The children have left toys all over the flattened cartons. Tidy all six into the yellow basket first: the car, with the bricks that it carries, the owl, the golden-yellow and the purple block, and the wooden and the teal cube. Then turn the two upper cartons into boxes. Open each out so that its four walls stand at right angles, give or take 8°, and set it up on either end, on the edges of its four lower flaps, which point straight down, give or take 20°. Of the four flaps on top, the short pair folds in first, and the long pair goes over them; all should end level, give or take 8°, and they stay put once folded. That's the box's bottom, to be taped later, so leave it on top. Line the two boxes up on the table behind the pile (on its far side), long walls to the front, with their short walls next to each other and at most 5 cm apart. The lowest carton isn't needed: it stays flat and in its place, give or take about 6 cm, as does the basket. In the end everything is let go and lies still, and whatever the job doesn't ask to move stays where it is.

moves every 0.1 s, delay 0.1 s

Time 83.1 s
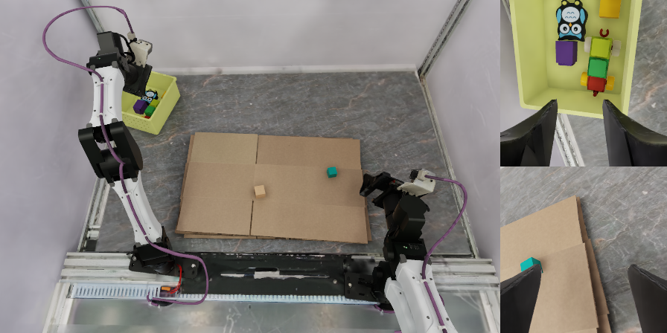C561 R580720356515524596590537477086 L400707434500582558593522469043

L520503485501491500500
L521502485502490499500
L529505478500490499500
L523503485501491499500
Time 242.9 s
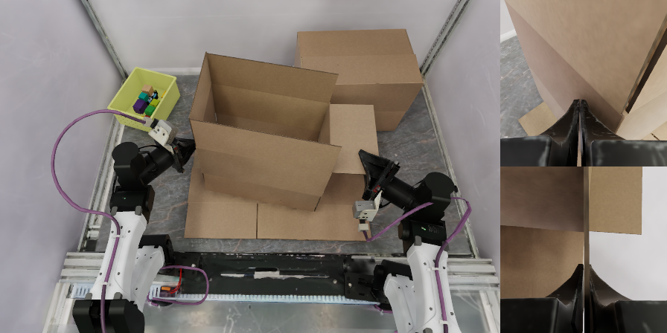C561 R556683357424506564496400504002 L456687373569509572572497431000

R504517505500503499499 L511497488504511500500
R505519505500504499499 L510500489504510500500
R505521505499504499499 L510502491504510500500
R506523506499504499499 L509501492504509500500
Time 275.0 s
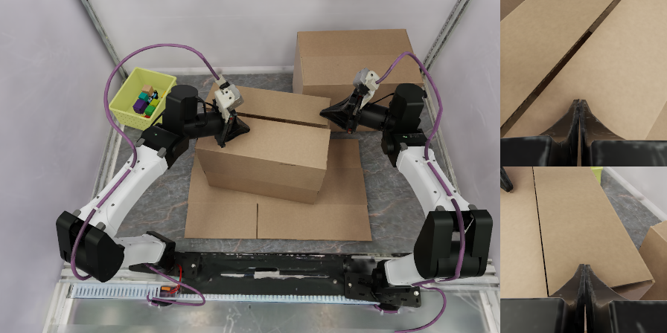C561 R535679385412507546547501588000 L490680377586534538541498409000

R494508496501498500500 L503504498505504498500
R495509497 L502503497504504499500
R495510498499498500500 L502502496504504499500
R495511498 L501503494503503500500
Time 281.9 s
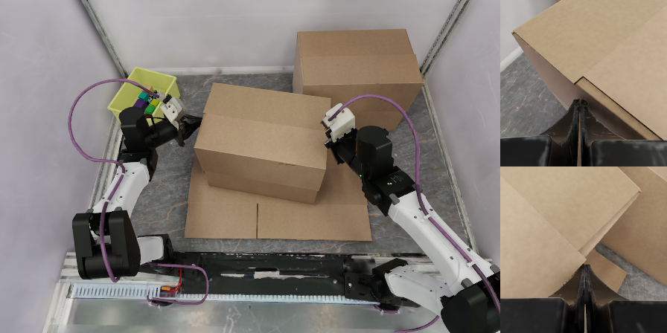C561 R541689374465534587584470546000 L458691393581511558557514419000

R462468484498481507500 L523466479498516497500
R463460486500482508500 L523458479500516497500
R463455488501482509500 L523454479501516497500
R463463488501482509500 L523463478501516497500
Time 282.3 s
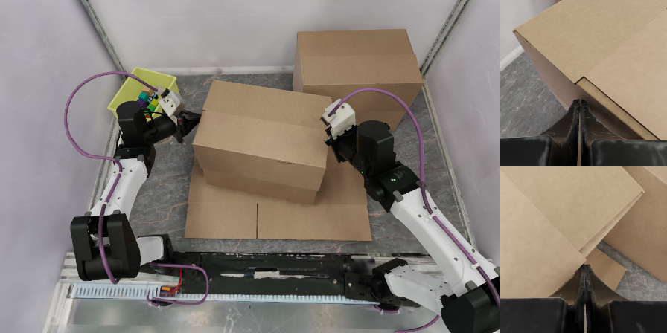C561 R541685373464537586583470547000 L457686393581512558557512418000

R463473488501482509500 L523473477500516497500
R464481488500482508500 L523482477500516497500
R463484488501482509500 L523484477500516497500
R463482489502482509500 L523482478501516497500
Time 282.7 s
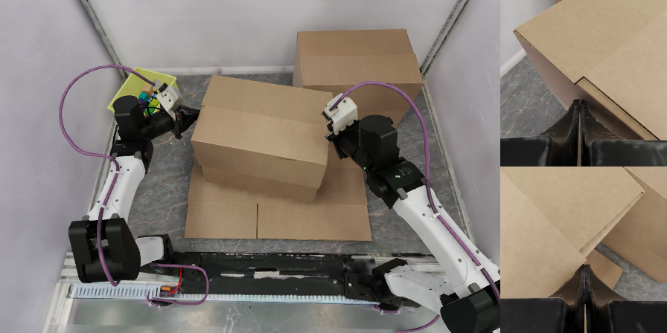C561 R541682373464538585583471548000 L457683393581513558557511418000

R463480489502482509500 L523481478501516497500
R463480489502482509500 L523481478502516497500
R463479489503482509500 L523481478502516496500
R463479490503482509500 L523480478502516496500
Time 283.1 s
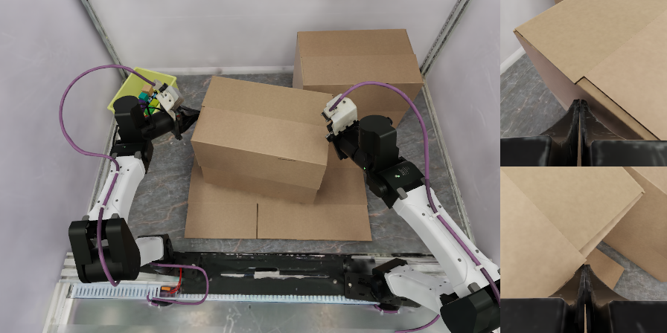C561 R541682373464538585583471548000 L457683393581513558557510418000

R463479490503482509500 L523480479502516497500
R459475486502483509500 L519476471501517496500
R455471482501484509500 L514472464500518496500
R445463483503482510500 L505468460500517496500
R439458488505480511500 L499464457502517495500
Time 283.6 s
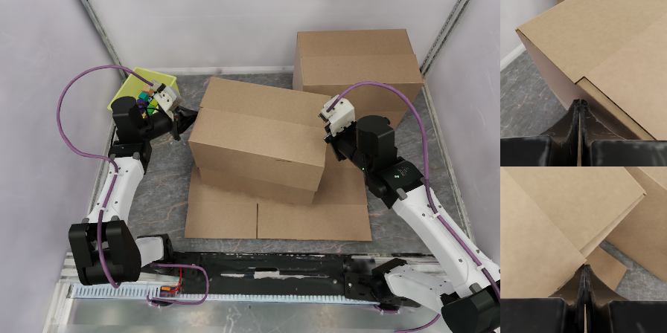C561 R538681371462540584582472550000 L455683392579514560559509420000

R438460495506479511500 L499472456501517494500
R437462500507479511500 L500483455499517494500
R437466501507478511500 L502488458499517494500
R436466502507477512500 L502490460499516494500
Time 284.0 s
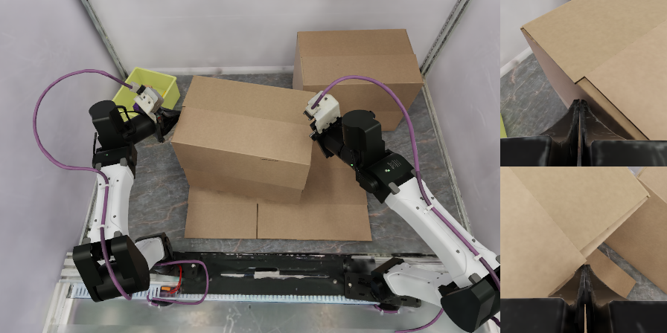C561 R530678371457540581578472556000 L446678389574513566565511425000

R435465503508476512500 L502488464500516493500
R433464504508474512500 L501486467501515493500
R434465510508474511500 L501486481502514494500
R435465515508474511500 L501486494503514495500
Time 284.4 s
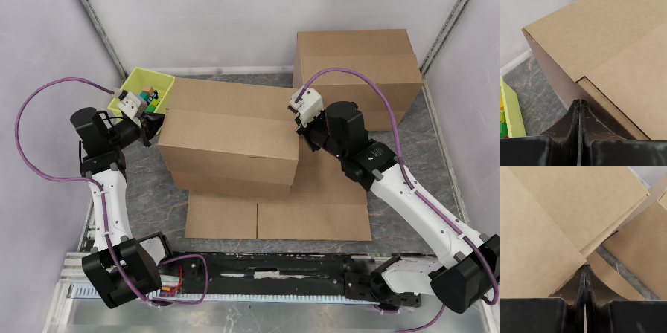C561 R520679377450541577574473562000 L434677387568513573572513431000

R442465511508476511500 L509486497503516496500
R448467515508477511500 L516484508503518496500
R454467519507478511500 L523480515505519496500
R459468525506479511500 L527479523505519497500
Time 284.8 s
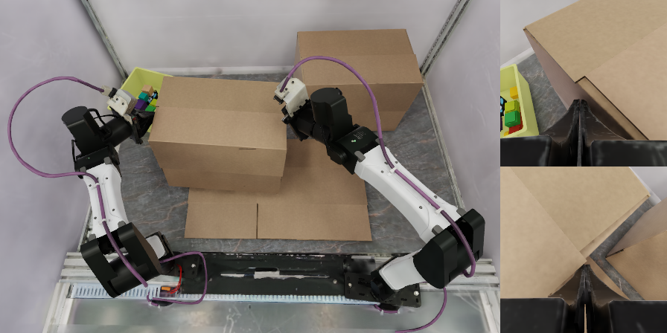C561 R514681384447543574571474566000 L428679391564514576575511435000

R462473528505481510500 L532482528504519496500
R464476526505481509500 L533484530503518496500
R464476525505481508500 L533484531503517496500
R463476525504481508500 L532483532503516497500
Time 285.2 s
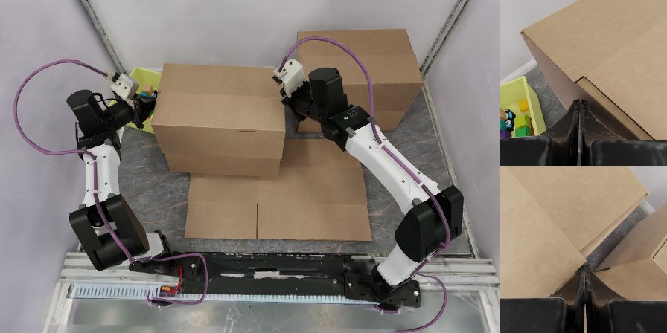C561 R513681399447542574571474566000 L427679405565512575573513433000

R463477525504481508500 L532483533503516497500
R464479524503481508500 L533483533502515497500
R465482523503482507500 L533485533502515497500
R465484522502482506500 L534486533502515497500
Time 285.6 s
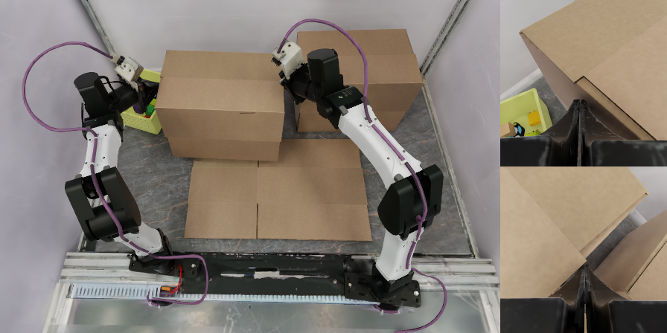C561 R513682414447542574571474566000 L427680419566513574573513433000

R466485521501482506500 L533486534502514497500
R466485521501483506500 L534487534501514497500
R466486519502483506500 L535487531501514496500
R466486506502483506500 L534487519501514497500
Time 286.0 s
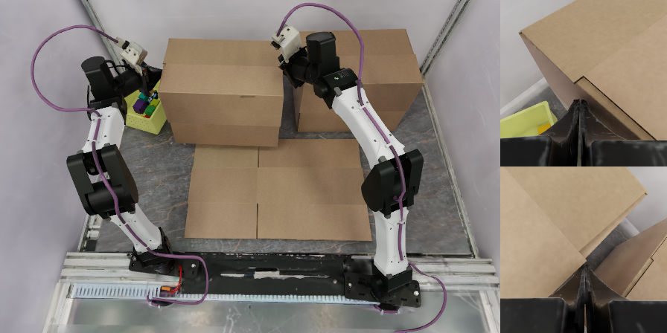C561 R514682428447542574571474565000 L428681432566513574573513433000

R465485502503483506500 L535488513502514497500
R465483498505483507500 L535487510503515497500
R464479500507483507500 L536486510503515497500
R465481495506483507500 L537486506503515497500
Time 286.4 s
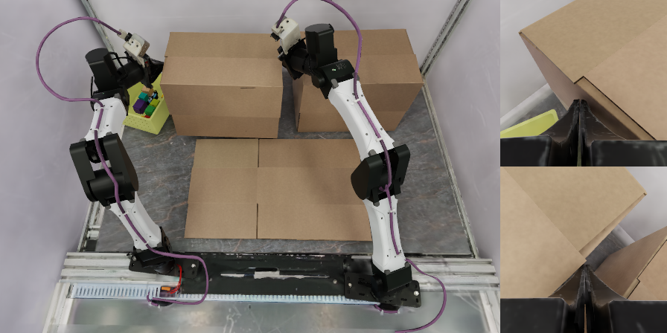C561 R513683436447541574571474565000 L427682440565513574573513433000

R465483494506484507500 L536487503503515498500
R465485491506484507500 L536485501503515498500
R464485490506484507500 L536484501504515498500
R464487492507484507500 L536486501503515498500
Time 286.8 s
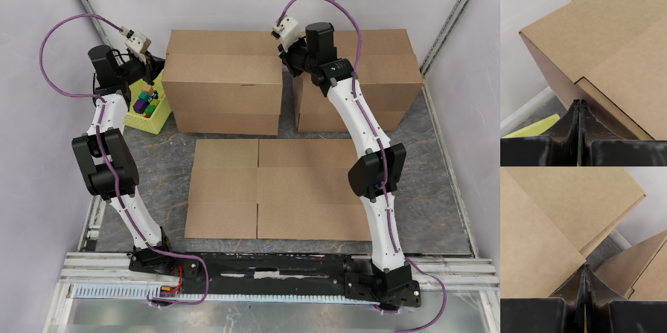C561 R514684439447539575571473565000 L428683443566513574573512433000

R465491493506484506500 L536488500503514498500
R465494494506484506500 L537488501503514498500
R464492493505484506500 L536488499503514498500
R464490491505483506500 L536485498503514498500
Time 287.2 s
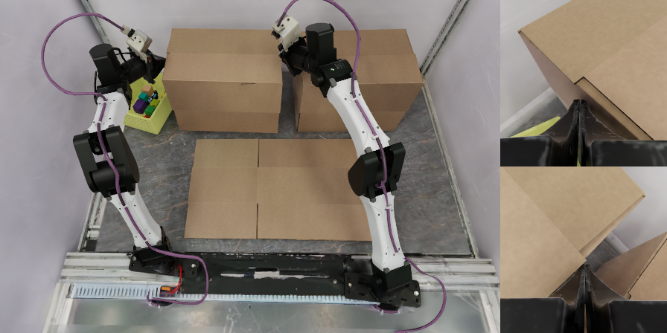C561 R514684441447537576572472564000 L428684445566513574573513433000

R464488488505483506500 L536484496503515498500
R464484487505483506500 L536483495503515498500
R464479486506484506500 L536483494503515497500
R464480485506484506500 L537485493503515497500
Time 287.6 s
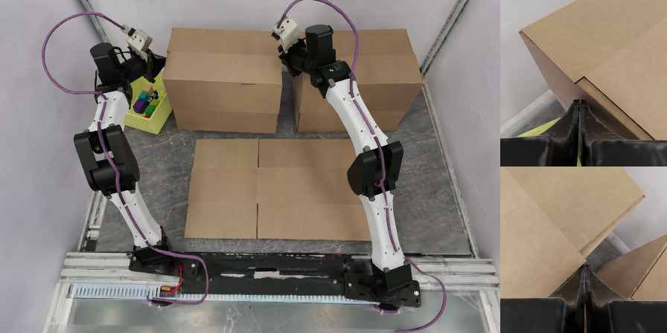C561 R514687442446537576571472564000 L428684446566513574573513433000

R465480485506484506500 L537486493503515497500
R465480485505484506500 L537486493502515498500
R465481484505484506500 L537487492502515498500
R465480484505484506500 L537488492502515498500
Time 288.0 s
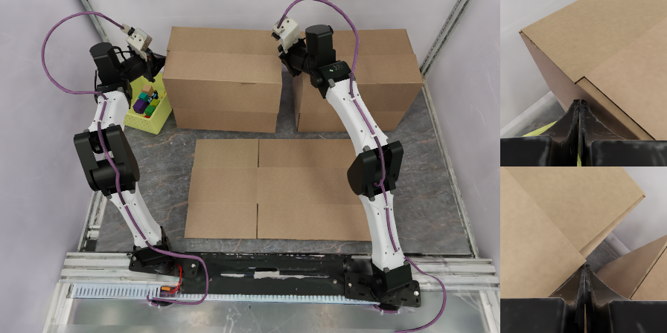C561 R514687442446536576572472564000 L428683446566512575573514433000

R465481484505484506500 L537488492502515498500
R468477484506484506500 L540498492500515497500
R471474484506484506500 L542506492499515497500
R471474484506484506500 L542508492499515497500
R473469483507484506500 L544511492498514497500
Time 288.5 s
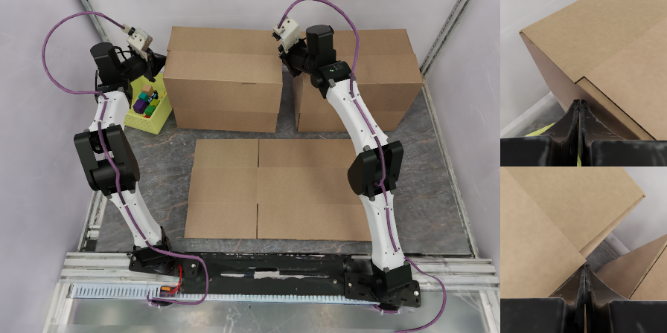C561 R514687443446536576572472564000 L428684447566512574573514433000

R473466482508484506500 L543514492498514497500
R473466482508484506500 L543514493499514497500
R474466482507484506500 L543513493499514497500
R472463481508483506500 L542509493499514497500
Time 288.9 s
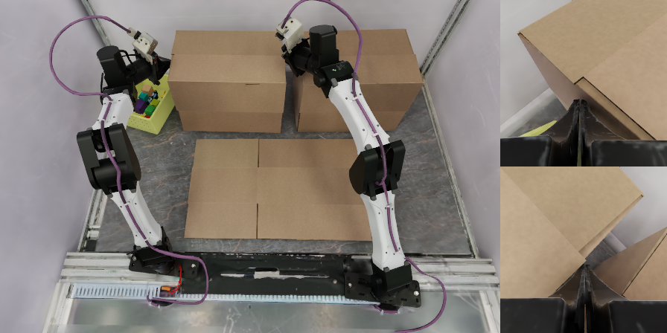C561 R517688444447537576572472564000 L431688447566513574573513433000

R470462480508484506500 L538504491500513497500
R468463480508484506500 L534502490501513497500
R467464479508485506500 L531502489501512497500
R468465479507485506500 L530501490501512497500
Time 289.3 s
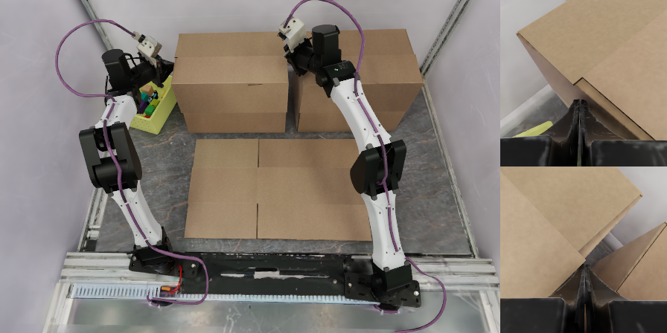C561 R518688444447537576572472563000 L432691447566513574573512432000

R469465479507486506500 L529502489501512497500
R469461479508486506500 L528502489500512497500
R470461480508487506500 L527503489500512498500
R471460480508487506500 L526504489499511498500
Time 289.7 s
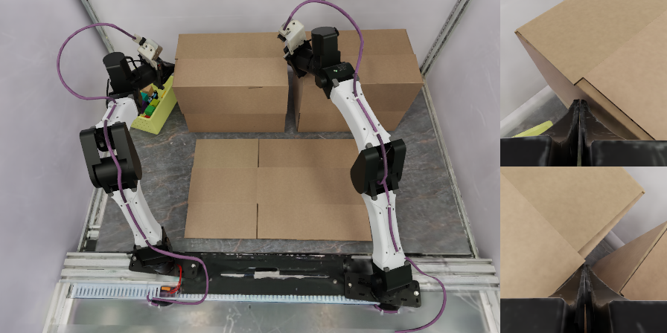C561 R518690444447537576572472564000 L432692447566512574573514433000

R470459479508487506500 L526503489499511498500
R471459479508487506500 L527503489499512498500
R470459479508487506500 L527503489498512497500
R471459479507487506500 L527503489498512497500
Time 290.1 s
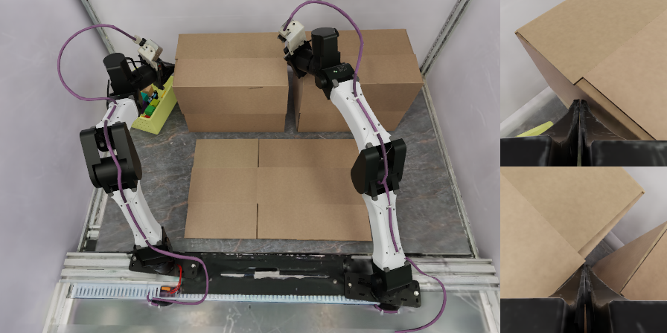C561 R518691444447537577572472563000 L432692447566511574573515433000

R471459479507487506500 L527503489498511497500
R471459479507487506500 L527503489498512497500
R470459479507487506500 L526503489497512497500
R470459479507487506500 L527503489497512497500
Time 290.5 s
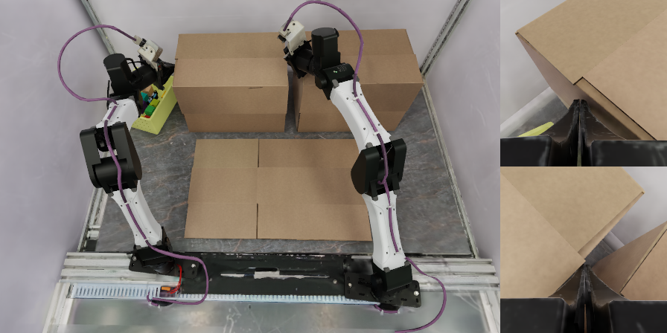C561 R518691444447537577572471563000 L432692447566510574573515433000

R471459479507487506500 L527503489497512497500
R473462481507488505500 L523503490497510498500
R476465483506489505500 L519502491498509498500
R479468484505490504500 L515502492498508498500
R481470486505491504500 L511501493498507498500
R484473488504492504500 L507501495499506499500
R486476489504493503500 L504501496499505499500
R489479491503494503500 L500500497499503499500
R491482493503495502500 L497500498500502499500
R501490497501498501500 L487495503503499502500
R511498502499500500500 L473490508505495504500
R513501503498501499500 L474486502505497504500
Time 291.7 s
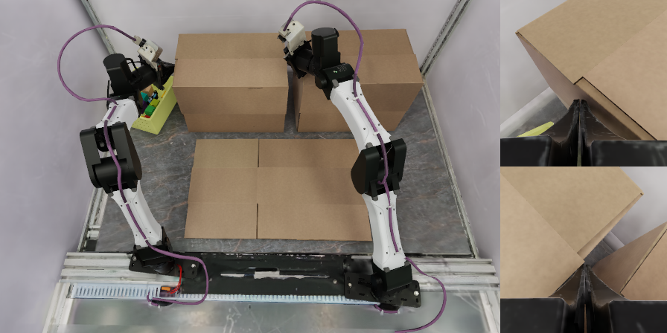C561 R518691444447536577572472563000 L432692447566510574573515433000

R515503505 L476482496504500503500
R514489501501501500500 L479485489502501502500
R515475497504500500500 L482487482500503501500
R516468493506499500500 L485483471501503501500
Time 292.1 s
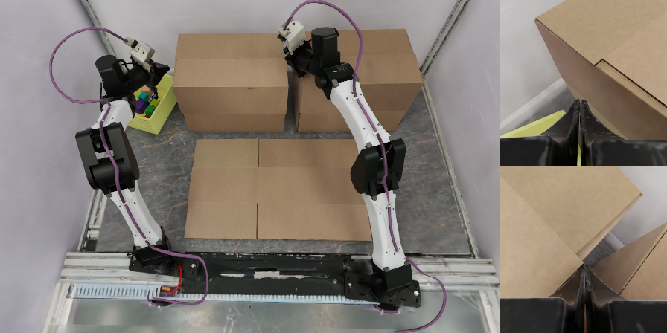C561 R518691445447536577572472563000 L425693446563511576575516436000

R518461490507499501500 L488480461502503501500
R523454478507498501500 L493480454502503502500
R527448468507498501500 L495480453503503502500
R524449471507498501500 L497485465502503502500
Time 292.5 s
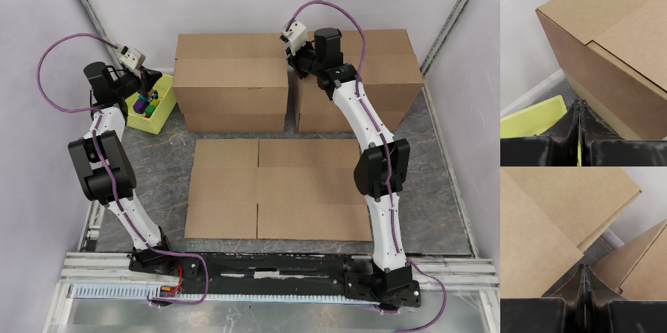C561 R520690442446537576571472564000 L421690437563511577575516436000

R524446468508499501500 L497490467501503501500
R523449466508499500500 L496493467
R521463466506498500500 L496497468
R521464462506498500500 L496492468500502501514
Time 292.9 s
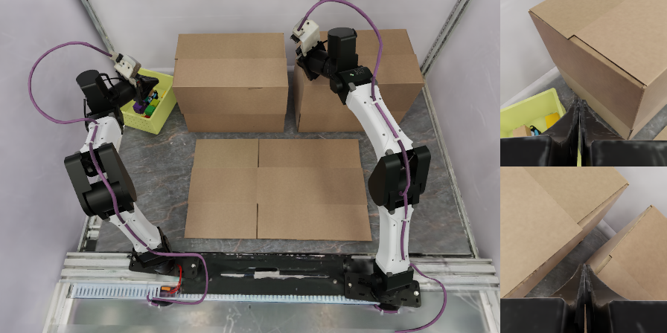C561 R525681433446535576572472564000 L421687427564510576575516435000

R520463459507499500500 L497489470501503501509
R520466454506499500500 L498492468501503501508
R515467466507499500500 L499495475
R514466466507499500514 L499497478500502500517
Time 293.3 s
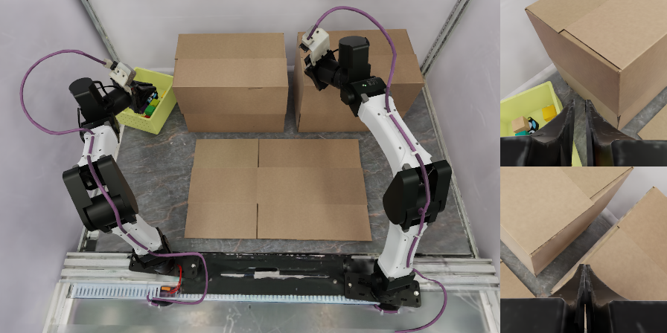C561 R529678421446535576572472564000 L420685420564510576575517436009

R513471464506499500506 L500497480499502500517
R515480455504499499505 L499498477499502500513
R512479463504499499500 L499497481
R510477464505500500528 L499496480500502500517
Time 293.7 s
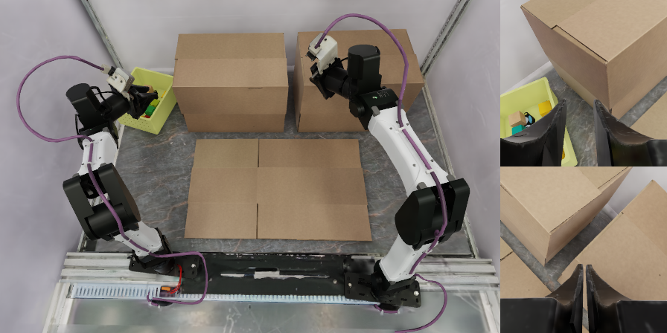C561 R531674411445534577572472564003 L420684415564510576575517436025

R508480468504501500529 L500497480500503500517
R507491467502501499520 L500499479499502500513
R505491473 L500498482
R504490476502500499529 L501498484499503500518
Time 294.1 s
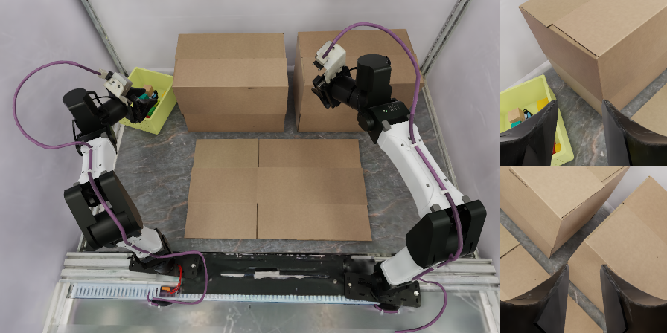C561 R533671402446532578572470563031 L419683410564509576575518436042

R505491479502500499530 L502500487498503499518
R506493481501501499521 L502503488498503499513
R505494482 L502503488498503499500
R505493483 L502502489498503499500
